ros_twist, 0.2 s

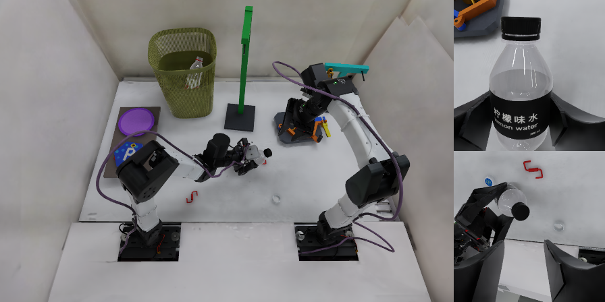R 288 -164 227, 21 30 -93, -23 -91 -35, 48. L 273 -64 79, 27 -91 -31, -96 -22 -20, 55. Camera -190 44 943, 50 -1 -87, -1 -100 0

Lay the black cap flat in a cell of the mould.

right_twist: {linear: {x: 0.001, y: 0.001, z: 0.005}, angular: {x: 0.00, y: -0.01, z: 0.01}}
right_gripper: {position: 0.049}
left_twist: {linear: {x: 0.014, y: -0.062, z: 0.023}, angular: {x: -0.35, y: -0.03, z: 0.29}}
left_gripper: {position: 0.015}
